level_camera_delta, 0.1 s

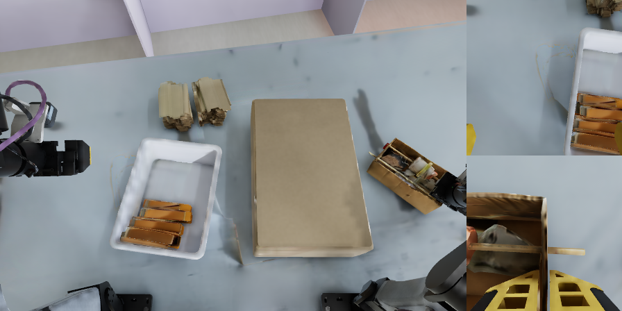R 557 773 268, 31 90 31, 74 -2 -67, 3. L -357 541 272, -1 88 48, 100 0 2, 93. Camera 858, -1 89 45, 100 1 0

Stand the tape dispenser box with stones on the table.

R495518495498501503497
